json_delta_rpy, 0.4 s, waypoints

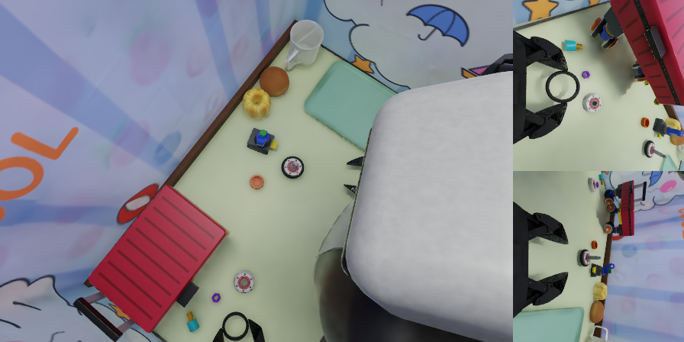R 82 -195 55, 88 39 -27, 41 -91 0, 59. L 110 306 54, 51 -34 -79, -63 -77 -8, 67. Camera 200 85 871, 12 -17 -98, -82 -58 0

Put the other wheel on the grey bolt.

{"right": {"position": {"x": 0.1, "y": 0.0, "z": -0.2}, "rotation": {"roll": 0.0, "pitch": 0.1, "yaw": 0.1}, "grip": 0.65}, "left": {"position": {"x": 2.6, "y": -53.2, "z": 5.0}, "rotation": {"roll": 0.9, "pitch": -1.6, "yaw": -16.2}, "grip": 0.56}}
